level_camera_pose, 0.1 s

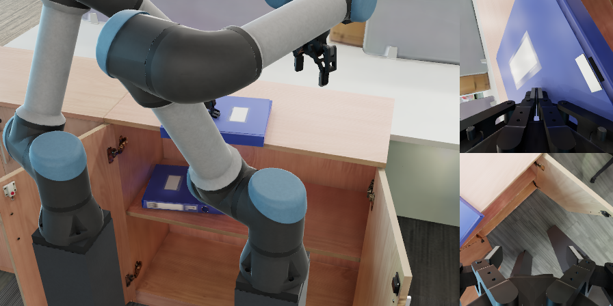R 192 596 1232, 3 100 3, 52 1 -85, 85. L -48 871 1536, 56 60 56, -43 80 -43, 1. Camera 1336, 0 55 83, 100 0 0
R548649558503600503552501415085 L488718634556560556457580457001

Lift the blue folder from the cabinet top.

L486718629556561556457579457000
